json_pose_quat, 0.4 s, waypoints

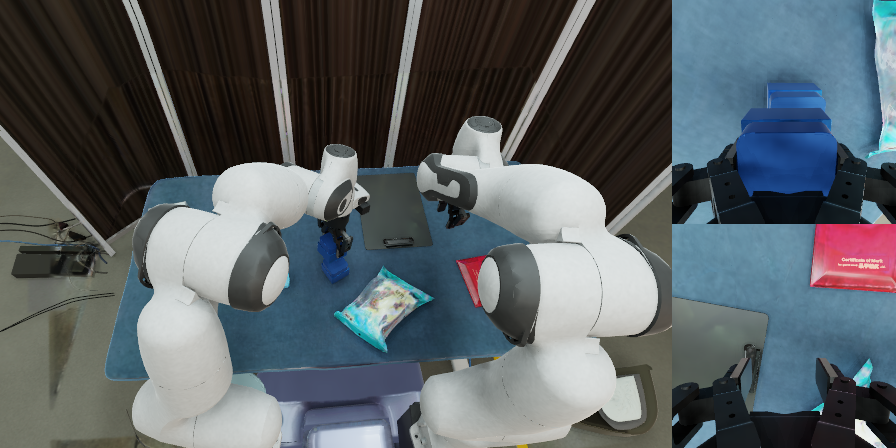R 504 -290 209, 0 0 -100, -97 -24 0, 50. L 466 23 125, -17 5 -98, -82 -56 11, 59. Camera -118 39 1098, 56 -2 -83, -3 -100 1
{"right": {"position": [0.504, -0.290, 0.209], "rotation": [0.001, 0.788, -0.616, -0.002], "gripper": 0.050}, "left": {"position": [0.466, 0.023, 0.125], "rotation": [0.017, 0.877, -0.471, -0.089], "gripper": 0.059}}

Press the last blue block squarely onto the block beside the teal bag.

{"right": {"rotation": [0.001, 0.788, -0.616, -0.001]}, "left": {"position": [0.457, 0.014, 0.111], "rotation": [0.025, 0.874, -0.478, -0.084], "gripper": 0.019}}
